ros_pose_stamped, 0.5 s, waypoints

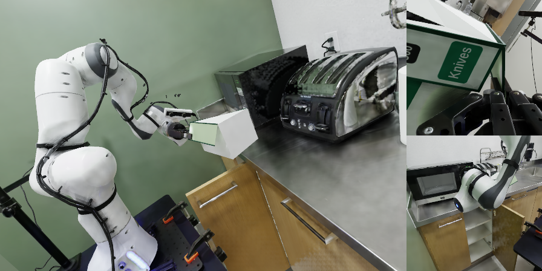R 374 113 405, 2 -100 -4, -87 -4 50, 5. Camera 129 -585 658, 36 87 -34, 79 -48 -38
pose: {position: {x: 0.3737, y: 0.1135, z: 0.4052}, orientation: {x: 0.628, y: -0.355, z: 0.352, w: 0.597}}
gripper: {position: 0.0051}

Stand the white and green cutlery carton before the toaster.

pose: {position: {x: 0.4566, y: 0.0176, z: 0.3958}, orientation: {x: 0.611, y: -0.392, z: 0.296, w: 0.620}}
gripper: {position: 0.0000}
